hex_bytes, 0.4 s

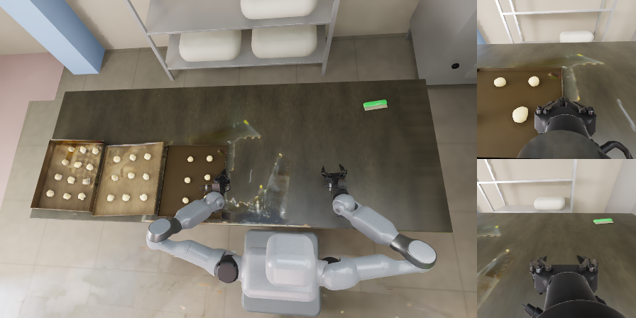R 279 1616 527, -4 57 82, 100 0 4, 88. L -326 1716 563, 5 58 82, 100 -1 -6, 3. Camera 1725, -13 93 34, 99 14 0

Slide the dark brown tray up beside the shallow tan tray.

8008008008008008000008147597E6800800800FFF
